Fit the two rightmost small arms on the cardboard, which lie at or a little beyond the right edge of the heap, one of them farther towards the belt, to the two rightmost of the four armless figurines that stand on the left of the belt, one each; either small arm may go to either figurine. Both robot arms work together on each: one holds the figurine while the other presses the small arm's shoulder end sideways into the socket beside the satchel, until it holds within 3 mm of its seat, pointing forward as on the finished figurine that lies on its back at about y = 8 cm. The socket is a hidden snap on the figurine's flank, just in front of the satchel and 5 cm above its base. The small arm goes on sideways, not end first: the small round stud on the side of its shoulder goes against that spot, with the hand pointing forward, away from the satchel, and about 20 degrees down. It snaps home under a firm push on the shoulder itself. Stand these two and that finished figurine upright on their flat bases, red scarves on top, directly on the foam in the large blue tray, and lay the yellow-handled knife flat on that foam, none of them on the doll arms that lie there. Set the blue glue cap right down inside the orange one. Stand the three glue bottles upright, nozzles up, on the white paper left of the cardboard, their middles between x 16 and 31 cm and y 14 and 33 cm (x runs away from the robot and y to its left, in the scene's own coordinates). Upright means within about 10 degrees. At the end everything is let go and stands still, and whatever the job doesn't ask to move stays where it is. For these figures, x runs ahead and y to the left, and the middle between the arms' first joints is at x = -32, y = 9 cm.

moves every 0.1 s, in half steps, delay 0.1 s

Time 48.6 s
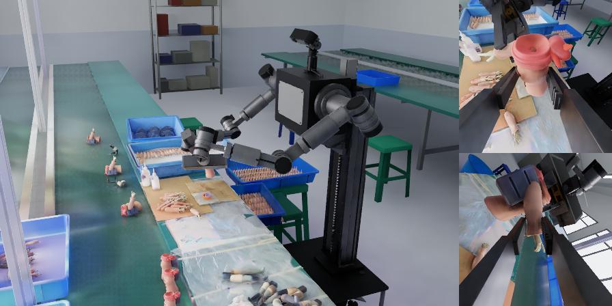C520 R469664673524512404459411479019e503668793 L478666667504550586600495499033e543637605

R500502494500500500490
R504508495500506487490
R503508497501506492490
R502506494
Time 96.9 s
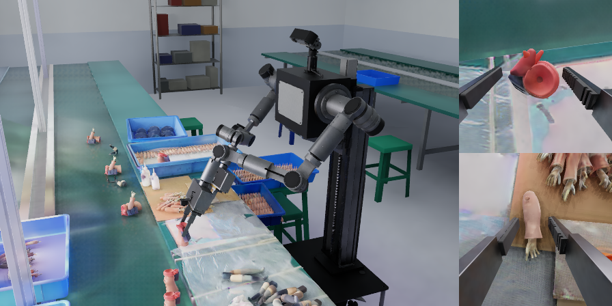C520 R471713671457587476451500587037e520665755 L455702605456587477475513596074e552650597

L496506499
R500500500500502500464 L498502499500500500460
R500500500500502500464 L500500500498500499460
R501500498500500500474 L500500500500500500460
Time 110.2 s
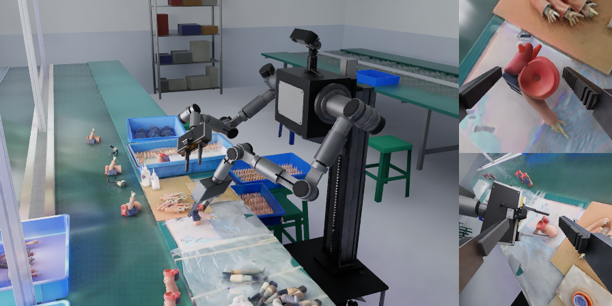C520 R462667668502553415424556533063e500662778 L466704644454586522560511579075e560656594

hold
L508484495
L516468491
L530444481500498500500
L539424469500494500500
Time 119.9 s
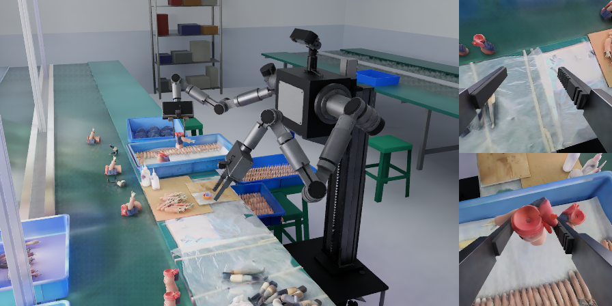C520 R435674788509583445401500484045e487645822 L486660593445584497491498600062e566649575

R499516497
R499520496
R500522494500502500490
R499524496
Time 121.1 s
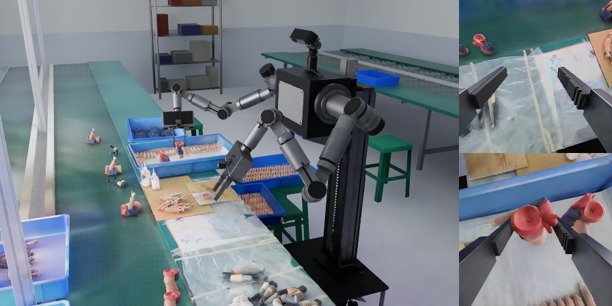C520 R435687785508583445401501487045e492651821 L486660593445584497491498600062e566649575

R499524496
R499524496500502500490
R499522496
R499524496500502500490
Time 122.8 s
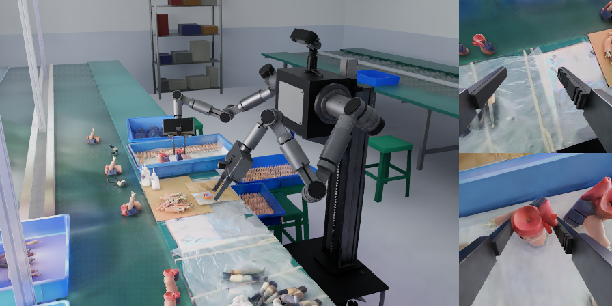C520 R435693785507583445401501489045e494654820 L486660593445584497491498600062e566649575

R486440491497514501490
R483446458495522502490
R489464460495516502490
R494480475496508501490
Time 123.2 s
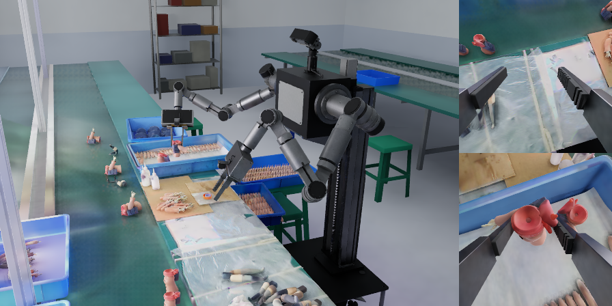C520 R432683782499582443400499500045e493653819 L486660593445584497491498600062e566649575

R498492489
R499498496
hold
hold
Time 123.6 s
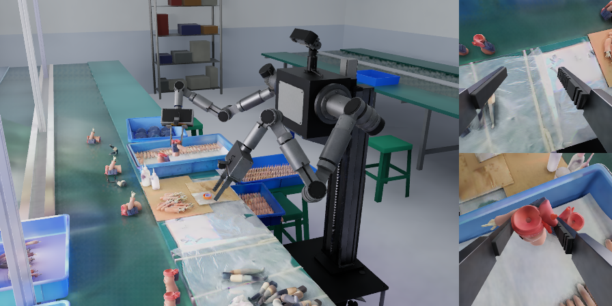C520 R432681780498581442400500503045e493654816 L486660593445584497491498600062e566649575

R493504485500504500490e500504487
R477516447501514503490e502516458
R461528397499524504490e510530421
R451532359494534504490e519538390
R453524341492540504490e529536372
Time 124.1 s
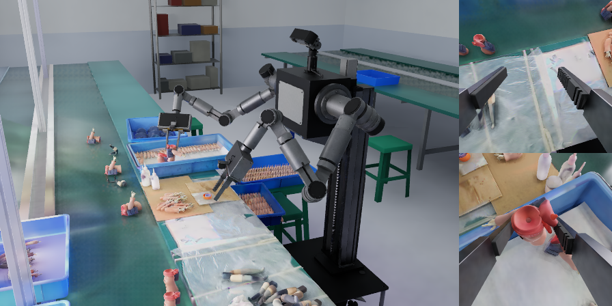C520 R425685765489581442401498517045e494657806 L486660593445584497491498600062e566649575

R464512340488540504490e541530370
R473498356484540503490e547522381
R488496392485532499490e545514406
R495492432489520500493e530506441
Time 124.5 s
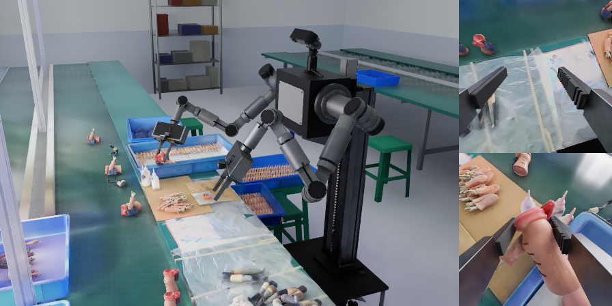C520 R418687735469575441411499545040e501663782 L486660593445584497491498600062e566649575

R499498474496508501493e513502477
R499500496500500500493
hold
hold
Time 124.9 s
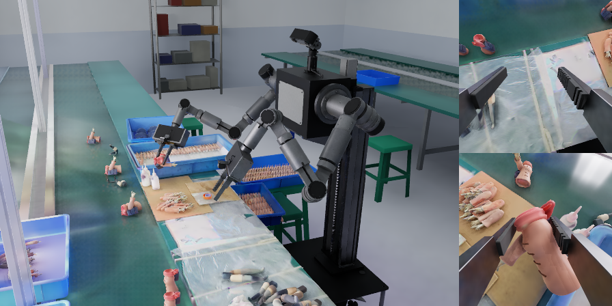C520 R418686729467573441413501550040e505664775 L486660593445584497491498600062e566649575

hold
hold
R500492500500500500481
R500484500
R517462489497500501490
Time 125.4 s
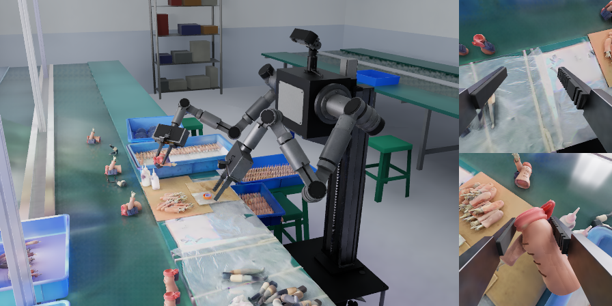C520 R417685729466573441413500550040e504664775 L486660593445584497491498600062e566649575

R533444478493498502490
R548444468491496501490
R555450465491496501490
R540468472494496500490
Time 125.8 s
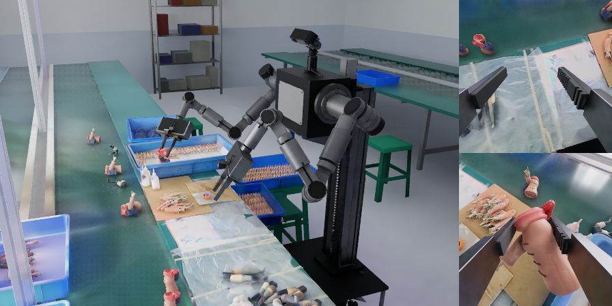C520 R426673724466570437413502549040e505663772 L486660593445584497491498600062e566649575

R523482483
R509492493
hold
hold
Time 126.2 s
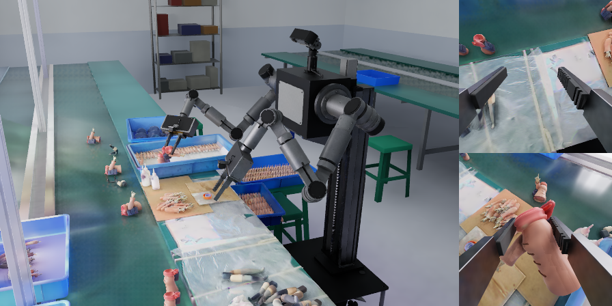C520 R429671722467569436412503548040e507664770 L486660593445584497491498600062e566649575

hold
R507504488496496501490e507504498
R522518451490484503490e522512493
R548534403483470505490e541520487
R572542366473464505490e560526481
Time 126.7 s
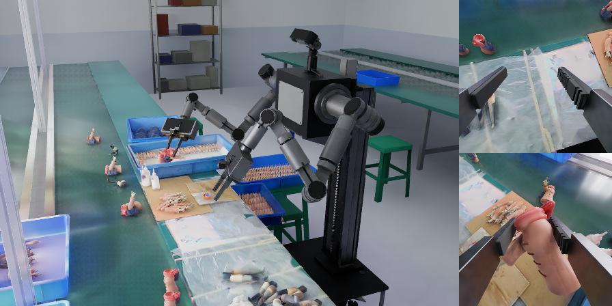C520 R432674714472565430408504540040e511665769 L486660593445584497491498600062e566649575

R592544346463464503490e575528476
R606540343455468501490e585528476
R609532352452478498490e590522475
R602526371453490494490e590516475
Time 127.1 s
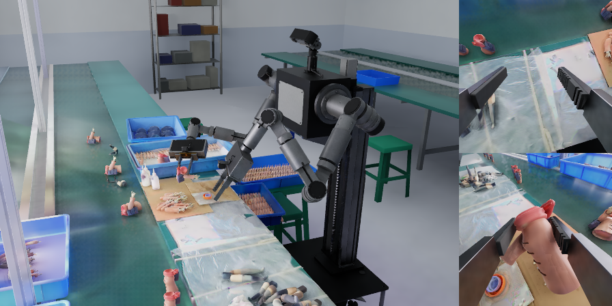C520 R451682683490541409401508515040e525670764 L486660593445584497491498600062e566649575

R590524392459498489490e584510479
R572526418469504487490e572506483
R550520444479508488490e555502488
R531512469488506493490e535500491
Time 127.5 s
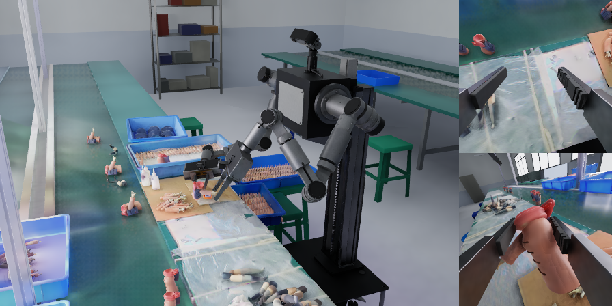C520 R469688662493517402402518510040e541673760 L486660593445584497491498600062e566649575

R512506490494502498490e514500497
R503502499
hold
hold
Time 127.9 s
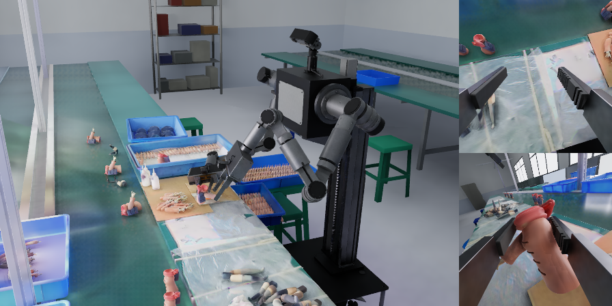C520 R472690659491513401403520511040e545673759 L486660593445584497491498600062e566649575

hold
R500504500
R501508498502500501490
R498516499504500499490
R498522499504500499490
R500524500506500502490
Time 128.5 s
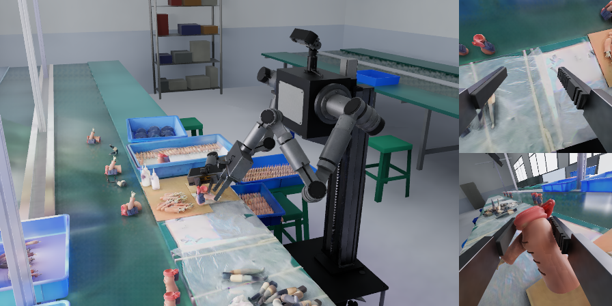C520 R471691659491514401403520512040e544673759 L486660593445584497491498600062e566649575

R500526500
R501526498504500501490
R501524498506500502490
R500512500
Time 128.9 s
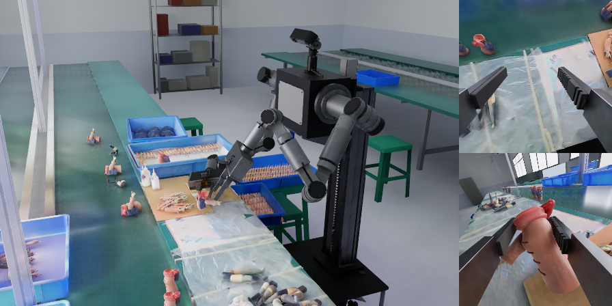C520 R472697658491517402403519512040e544673760 L486660593445584497491498600062e566649575

R500510500
R500514500
R500512500
R500506500
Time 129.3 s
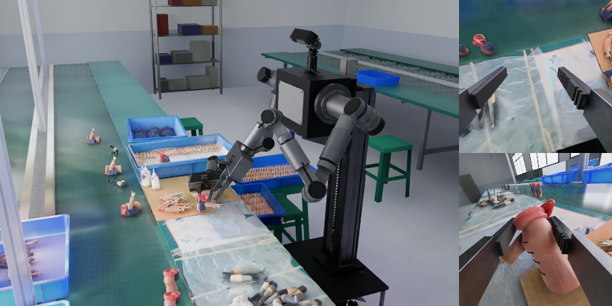C520 R472699658491518402402518512040e544673760 L486660593445584497491498600062e566649575

R497502508502500494490
R496500511503500491490
R497500509
R499500508503502497490
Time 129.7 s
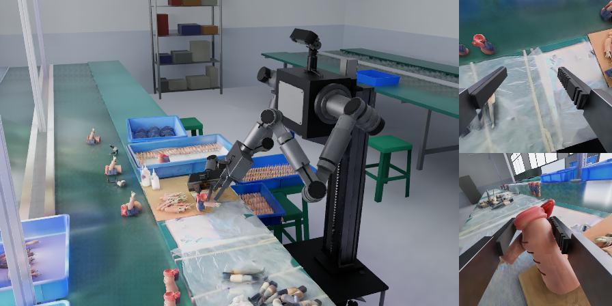C520 R471699660491520402403521513040e543673761 L486660593445584497491498600062e566649575

R498502510504502495490
R498502510502502494490
R499500508502500494490
R500500506
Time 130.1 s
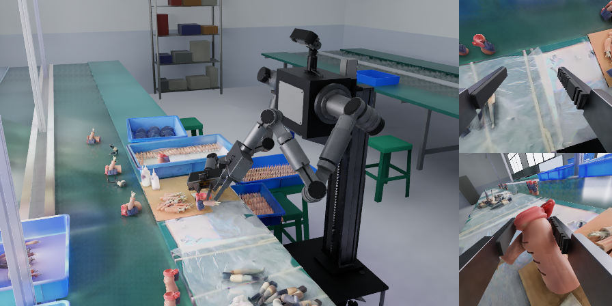C520 R470699661491522403404524515040e544673761 L486660593445584497491498600062e566649575

R500502506501502496490
R499502508502502494490
R500502506
R500502506501500496490
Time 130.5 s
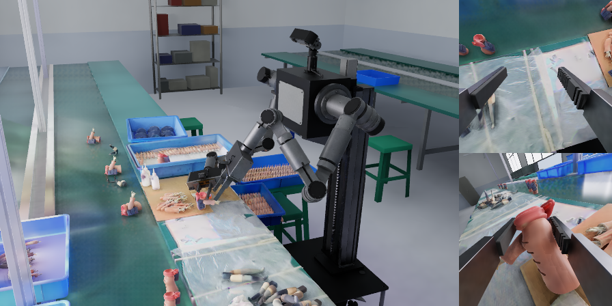C520 R470699663491523403405527515040e544674762 L486660593445584497491498600062e566649575

R500502506
R500502506503500499490
R500502506503502497490
R500502506
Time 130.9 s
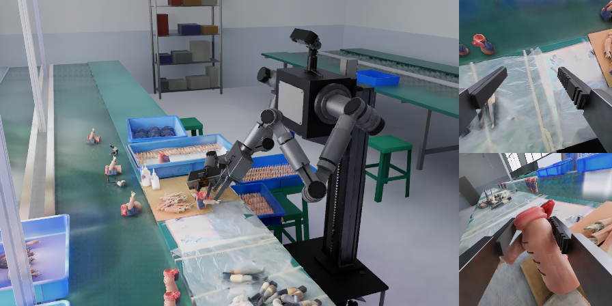C520 R470699664491524403405528516040e544674762 L486660593445584497491498600062e566649575

R502502505501500496490
R501502503
R501502504
R500502506501500498490
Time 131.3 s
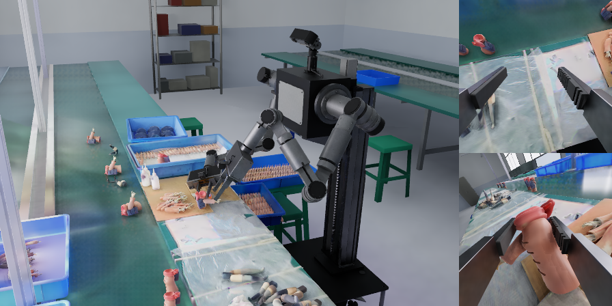C520 R470699665491525404406530517040e544674762 L486660593445584497491498600062e566649575

R500504506501502496490
R501502504
hold
hold
